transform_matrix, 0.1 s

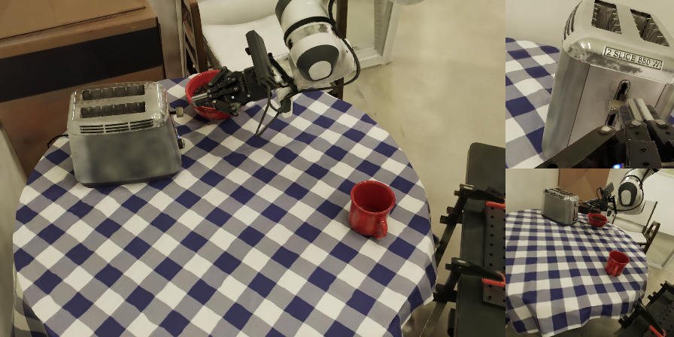R 797 -82 171, 88 41 -25, 47 -85 25, 0. Camera 406 779 933, 20 -66 -72, -96 -30 0
matrix: 0.107 0.470 0.876 0.797 0.337 -0.846 0.413 -0.082 0.935 0.251 -0.249 0.171; gripper: 0.000

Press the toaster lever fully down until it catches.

matrix: 0.193 0.439 0.878 0.799 0.200 -0.893 0.403 -0.080 0.961 0.098 -0.260 0.185
